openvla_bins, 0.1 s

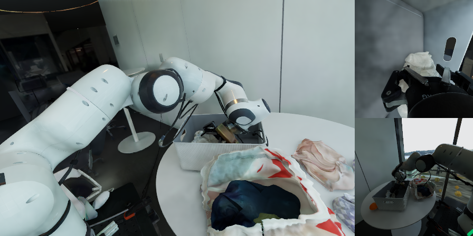R 155 124 914, -58 52 63, -67 -74 -2, 87. Camera 556, -20 -90 -40

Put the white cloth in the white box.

128 128 128 128 128 128 255
